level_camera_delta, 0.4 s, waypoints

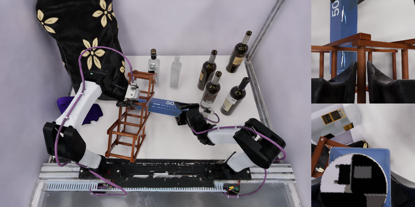R 86 869 464, -26 44 86, -6 88 -48, 60. L -107 744 423, 81 59 -7, -21 16 -96, 12. Camera 968, -2 87 49, 100 3 0

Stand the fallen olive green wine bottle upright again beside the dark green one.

R488495507503500502459 L500500500500500500488
